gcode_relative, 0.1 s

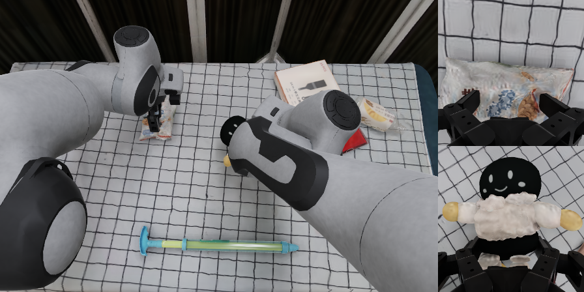R 539 -94 114, 16 26 -95, 85 -53 0, 69. L 661 202 26, 0 0 -100, -100 -9 0, 85. Camera 246 -9 823, 38 3 -93, 9 -100 1

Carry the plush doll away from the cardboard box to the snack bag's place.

T1 G91 G1 X0.0 Y0.0 Z0.0 A0.0 B0.0 C0.0 S29.2
T2 G91 G1 X-0.2 Y0.0 Z0.3 A0.0 B0.0 C0.0 S85.0
